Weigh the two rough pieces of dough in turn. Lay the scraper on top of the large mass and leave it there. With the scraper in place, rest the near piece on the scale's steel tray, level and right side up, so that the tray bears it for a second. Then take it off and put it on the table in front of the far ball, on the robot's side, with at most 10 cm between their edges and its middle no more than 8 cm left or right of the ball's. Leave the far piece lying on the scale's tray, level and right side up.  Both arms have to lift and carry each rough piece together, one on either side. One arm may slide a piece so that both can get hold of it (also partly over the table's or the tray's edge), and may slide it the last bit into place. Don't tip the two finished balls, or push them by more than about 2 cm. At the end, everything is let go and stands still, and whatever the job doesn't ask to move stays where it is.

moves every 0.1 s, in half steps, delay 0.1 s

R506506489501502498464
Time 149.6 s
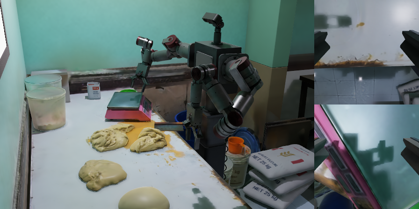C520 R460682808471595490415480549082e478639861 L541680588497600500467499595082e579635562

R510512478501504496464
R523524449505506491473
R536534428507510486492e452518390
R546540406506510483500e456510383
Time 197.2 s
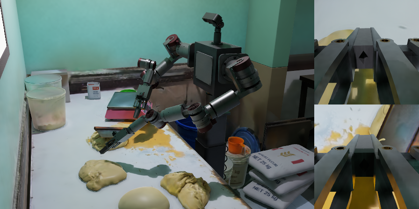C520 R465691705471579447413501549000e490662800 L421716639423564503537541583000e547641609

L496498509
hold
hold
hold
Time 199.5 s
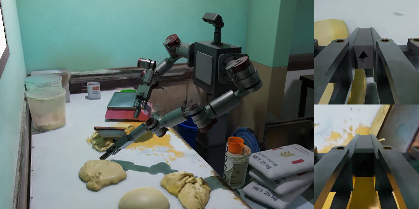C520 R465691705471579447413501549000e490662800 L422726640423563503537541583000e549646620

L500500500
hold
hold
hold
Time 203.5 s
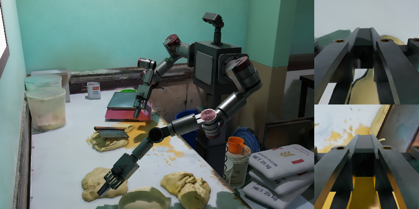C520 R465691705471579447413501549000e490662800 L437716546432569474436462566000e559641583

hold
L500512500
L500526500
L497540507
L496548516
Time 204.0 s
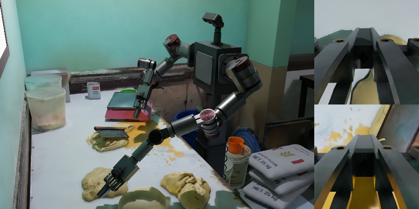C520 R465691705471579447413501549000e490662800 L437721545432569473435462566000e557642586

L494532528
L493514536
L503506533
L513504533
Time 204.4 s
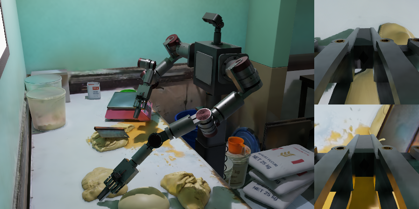C520 R465691705471579447413501549000e490662800 L436725550432568473435460565000e557644590

L526504540
L532504546
L534504551
L535502556
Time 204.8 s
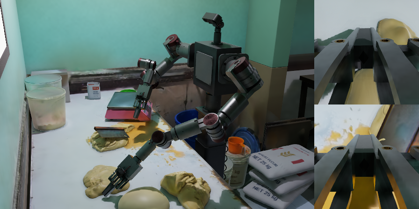C520 R465691705471579447413501549000e490662800 L442725560432568473435461565000e564648584

L533504559
L532504563
L530502569498504499500
L526502572
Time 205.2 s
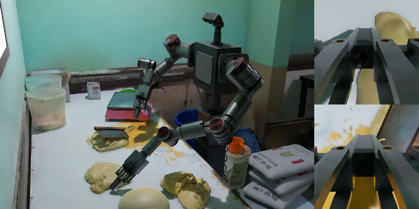C520 R465691705471579447413501549000e490662800 L448725572432568473435462566000e570652583

L523502570500504500500
L517502575501506498500
L514502565
L511500555502504501500
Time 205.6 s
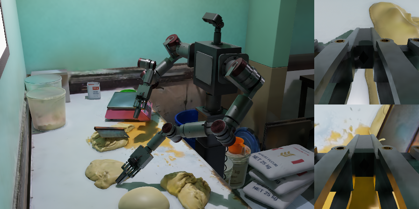C520 R465691705471579447413501549000e490662800 L453726586433569474436463568000e572654584

L510492529500506500500
L512484509498506499500
L498454516493516495500
L484430532486526491500
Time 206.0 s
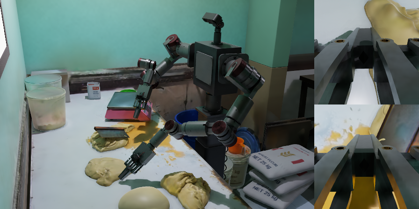C520 R465691705471579447413501549000e490662800 L455723591433571478441467574000e571653584

L455430569479542488500
L441448593470554484500
L430466613463562486500
L425482626459568489500
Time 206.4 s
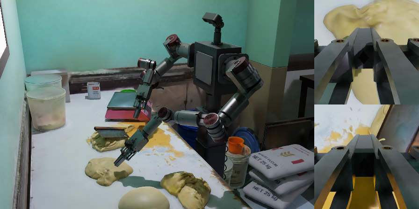C520 R465691705471579447413501549000e490662800 L444712609434574488473492596000e559644588

L426494630456568496500
L423496631456568503500
L429510627459566508500
L436520619464562510500
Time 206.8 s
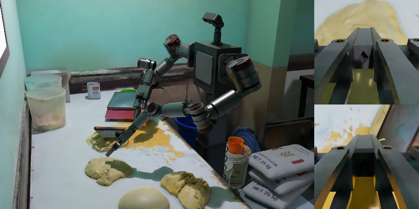C520 R465691705471579447413501549000e490662800 L429713634430572498523525594000e546638603

L455516592475546510500
L470508563486528508500
L488506532492514504500
L496500511
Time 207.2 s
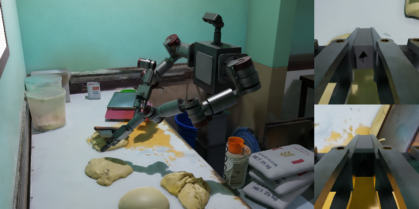C520 R465691705471579447413501549000e490662800 L422717646427569505542539582000e543637616

L500500504
hold
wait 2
L497512501500500504500
L495524502501500509500
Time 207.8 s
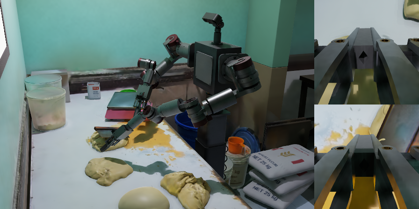C520 R465691705471579447413501549000e490662800 L421716647426567505542539582000e544639618

L497542501501502513500
L496552500500504517500
L504544489498504510500
L511526489
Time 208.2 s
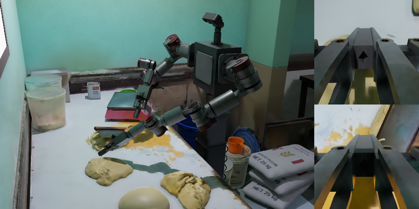C520 R465691705471579447413501549000e490662800 L419723645419559506538544581000e548646621

L507512475
L508506469500496500500
L505504459499492497500
L503504452498490495500
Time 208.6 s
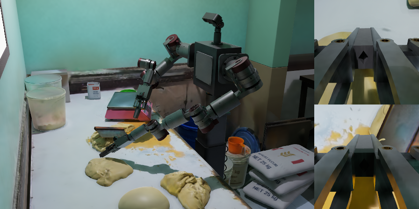C520 R465691705471579447413501549000e490662800 L421724645420559508540542581000e549647619

L503502446500484494500
L503502441500484496500
L500500500500500500500
L500500500500500500500
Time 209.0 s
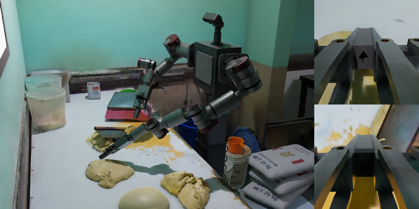C520 R465691705471579447413501549000e490662800 L421724639421561504536541584000e549646617

L503504475
L502502484
L500500496
hold
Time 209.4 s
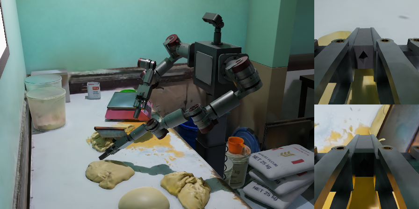C520 R465691705471579447413501549000e490662800 L421725639421561503536541584000e548646616

hold
L498492499
L497482501
L496464505
L493450508
L493454506
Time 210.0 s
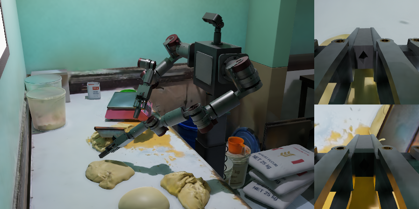C520 R465691705471579447413501549000e490662800 L421719640421562502535542584000e547644614

L494468504
L498484499
L498494499
hold
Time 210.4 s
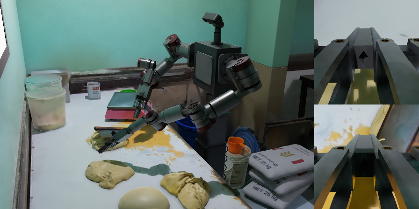C520 R465691705471579447413501549000e490662800 L420715640421562502535541584000e546642611

hold
hold
hold
L499512502
L499526502499502497500
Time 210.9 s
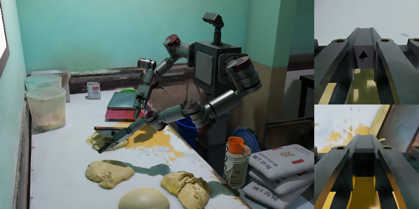C520 R465691705471579447413501549000e490662800 L420715638421561501534542584000e546642613

L502544505
L501554503501502498500
L506544496
L507522488
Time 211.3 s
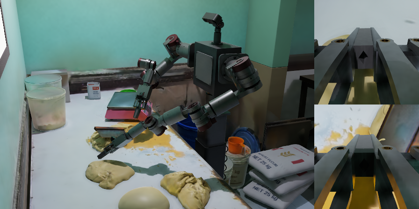C520 R465691705471579447413501549000e490662800 L419723638422562502536542583000e547644618

L509512476
L509506471499498497500
L507504460500494496500
L506502455500488496500
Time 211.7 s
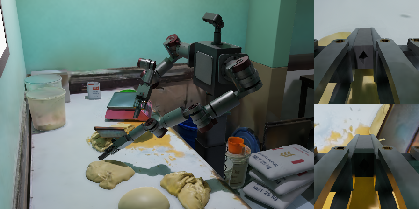C520 R465691705471579447413501549000e490662800 L421725637423563505538541583000e548645616

L506502449499486497500
L507502447499486497500
L510504446500484496500
L511504447500484496500
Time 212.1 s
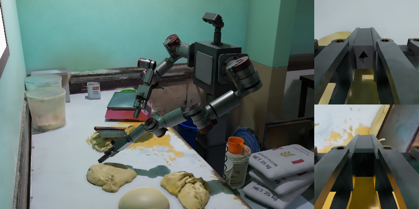C520 R465691705471579447413501549000e490662800 L422724629424564498532540586000e548644613

L500500500500500500500
L500500500500500500500
L503504493
hold
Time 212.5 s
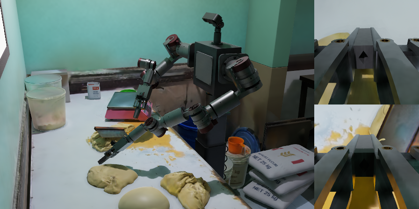C520 R465691705471579447413501549000e490662800 L422725627424565496529540587000e548644612

Le499500504
hold
hold
L499490502
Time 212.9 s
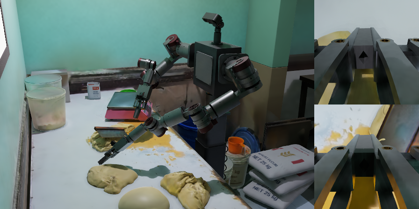C520 R465691705471579447413501549000e490662800 L422725627424565495529540587000e547644612

L498480506
L495464507
L492450510
L493456506
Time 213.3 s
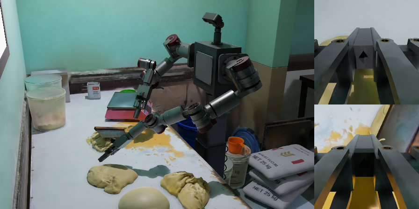C520 R465691705471579447413501549000e490662800 L422719629425566495529540587000e546642610

L494470504
L497486501
L499494502
hold
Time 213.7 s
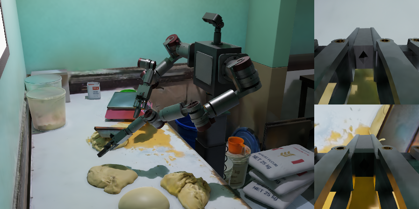C520 R465691705471579447413501549000e490662800 L422715629425565495529540587000e545639608

hold
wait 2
L500498483507494498500
L501496468511486498500
L504490433527472497500
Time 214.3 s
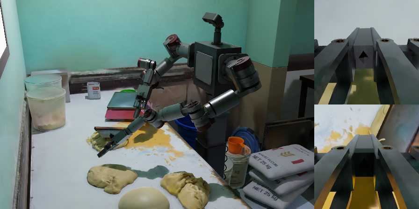C520 R465691705471579447413501549000e490662800 L422714626425566494525536590000e546639606

L506486404537460497500
L506486370549448501500
L508490360554442505500
L511502352553440511500
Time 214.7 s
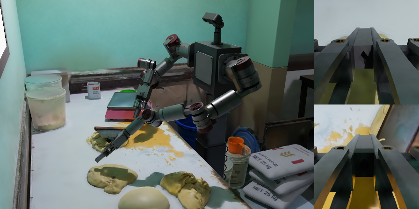C520 R465691705471579447413501549000e490662800 L423711603428568491490502599000e549639597

L511514352553440518500
L511524368544448519500
L511526386535454520500
L507522424522468515500
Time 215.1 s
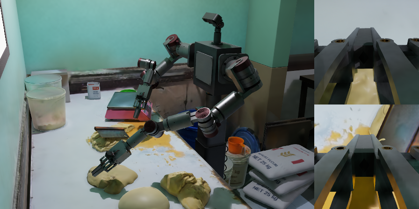C520 R465691705471579447413501549000e490662800 L424714574423562483453464581000e555643591

L506518455512482509500
L502506484507492505500
hold
hold
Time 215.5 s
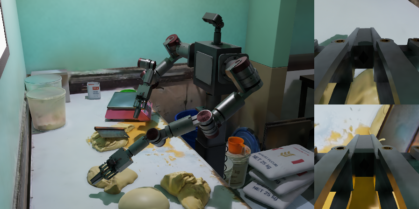C520 R465691705471579447413501549000e490662800 L425716568422560480448458574000e556646592

hold
hold
L506514502501500496500
L509524504501500492500
L515538512505500487500
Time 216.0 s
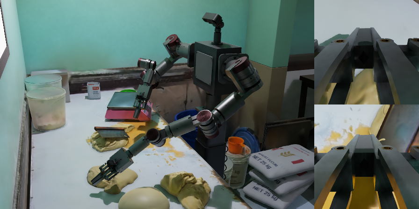C520 R465691705471579447413501549000e490662800 L426719569424562481448459575000e555645593

L520546520506500483500
L518532526506498489500
L511512532
L512508530499504497500
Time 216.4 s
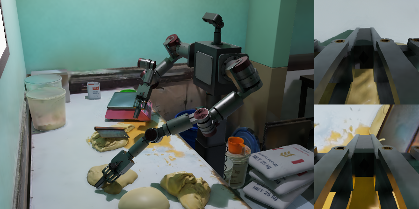C520 R465691705471579447413501549000e490662800 L429724573428567482444460573000e554645595

L511506528500506496500
L509504533501508496500
L507502539501510496500
L509504540501510496500
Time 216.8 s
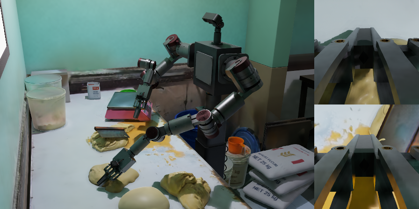C520 R465691705471579447413501549000e490662800 L431724578430569485447463576000e556645593

L506504541501510496500
L508506541501510496500
L500500500500500500500
L500500500500500500500
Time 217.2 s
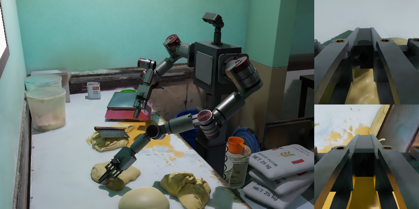C520 R465691705471579447413501549000e490662800 L431724582430570488449462577000e556645592

L501504509499506497500
hold
hold
hold
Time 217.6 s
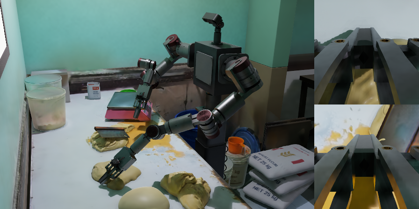C520 R465691705471579447413501549000e490662800 L432725582430571488450464579000e556645592

hold
L496490499
L494480498
L489462494
L488448491
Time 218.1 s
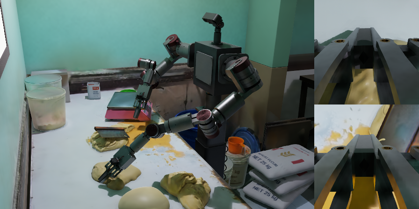C520 R465691705471579447413501549000e490662800 L431722583430571489451464579000e555644591

L489454489
L492468493
L495486496
L497496497
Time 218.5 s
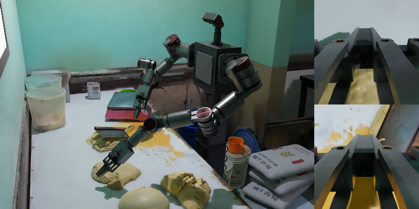C520 R465691705471579447413501549000e490662800 L429715582430571489451463579000e555641589

hold
hold
hold
L498510493501496498500
L497522490502494494500
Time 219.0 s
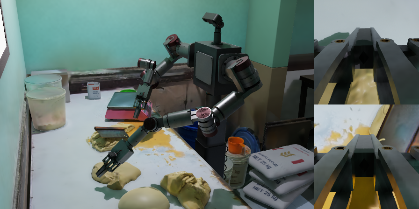C520 R465691705471579447413501549000e490662800 L429716579431571488449464578000e553641591

L498540499503494493500
L498552506505494493500
L503540520
L506522534
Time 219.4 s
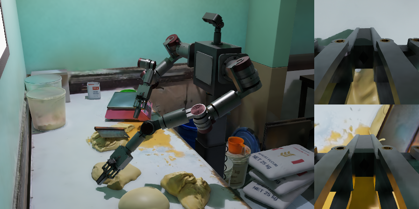C520 R465691705471579447413501549000e490662800 L429724580435575487444464575000e550641597

L513514528
L513506528498504499500
L513502528499508497500
L513504533501510496500
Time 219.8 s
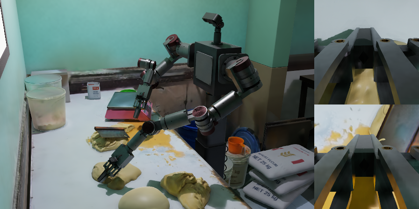C520 R465691705471579447413501549000e490662800 L431724585434574488446465577000e552642596

L511504538501512498500
L511506540501512498500
L512506541501512496500
L514504542501512496500
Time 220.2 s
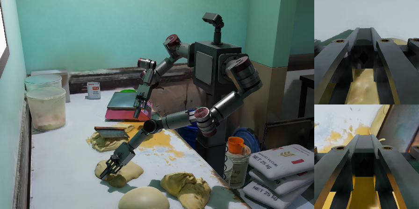C520 R465691705471579447413501549000e490662800 L432724591434575492451465580000e553643594

L500500500500500500500
L500500500500500500500
L504504508499506497500
hold
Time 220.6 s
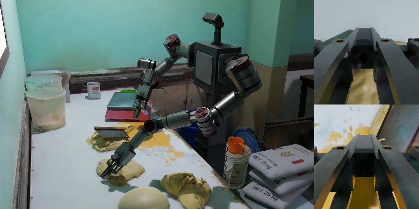C520 R465691705471579447413501549000e490662800 L433724593435576494454466582000e553643593

hold
hold
hold
L496490499
L494480498
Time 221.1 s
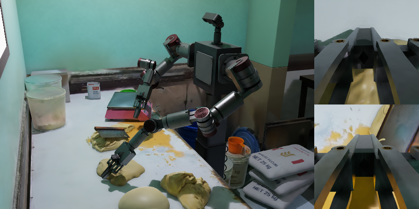C520 R465691705471579447413501549000e490662800 L433724593435576495454466582000e553642593

L489462494
L488450491
L488456491
L492468493
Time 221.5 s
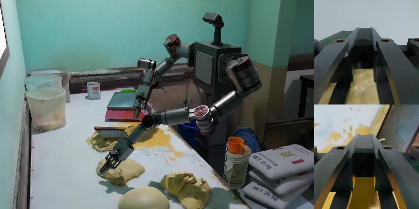C520 R465691705471579447413501549000e490662800 L430716592435576495454466582000e552639591

L495484496
L497494497
hold
hold
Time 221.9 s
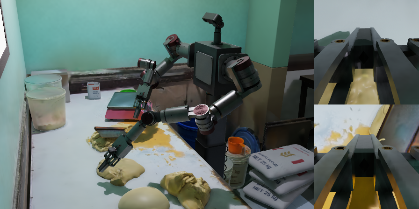C520 R465691705471579447413501549000e490662800 L430714592435576495454466582000e551638591

hold
L494510498499504502500
L489520494501510503500
L489542494504510501500
L492558504504506501500
L501544520
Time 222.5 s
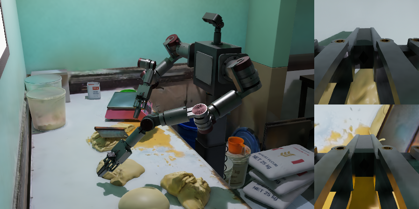C520 R465691705471579447413501549000e490662800 L428722589434575499461466586000e550639594

L510528529
L514516525
L517508523498504499500
L515502527499508497500
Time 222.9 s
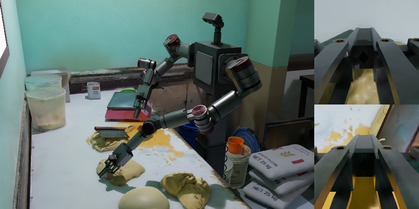C520 R465691705471579447413501549000e490662800 L430725595433574500461464585000e551642596

L514504526499508497500
L513504533501508496500
L514504537500510496500
L515504540500510496500
